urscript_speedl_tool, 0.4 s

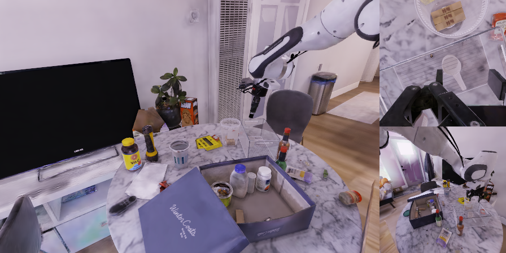R 317 404 919, -17 98 7, 38 0 92, 61. Camera 600, -2 45 89, 100 5 0

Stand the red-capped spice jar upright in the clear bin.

speedl(in_tool([-0.079, -0.060, -0.073, 0.10, 0.00, -0.11]), a=5)
rq_move(61)
